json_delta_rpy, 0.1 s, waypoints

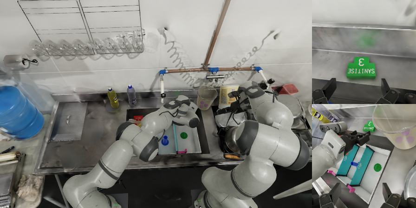R 497 -421 204, 19 60 -78, 41 -77 -49, 80. L 674 -209 45, 79 8 -61, 10 -100 0, 86. Camera -122 16 1250, 56 -3 -83, -5 -100 0

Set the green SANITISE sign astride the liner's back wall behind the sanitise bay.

{"right": {"position": {"x": 0.6, "y": -0.7, "z": -0.4}, "rotation": {"roll": -0.2, "pitch": 0.1, "yaw": -0.2}}, "left": {"position": {"x": 1.9, "y": -2.1, "z": 2.0}, "rotation": {"roll": 0.0, "pitch": 0.3, "yaw": 0.3}}}
